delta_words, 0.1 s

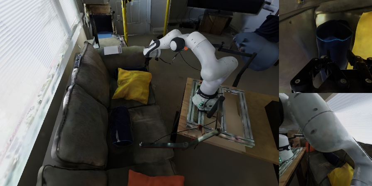R 73 961 1316, -27 95 14, -2 14 -99, 44. Camera 1360, 0 75 67, 100 0 0

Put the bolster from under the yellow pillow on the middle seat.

R left 3 near 2 cw 1 open 1
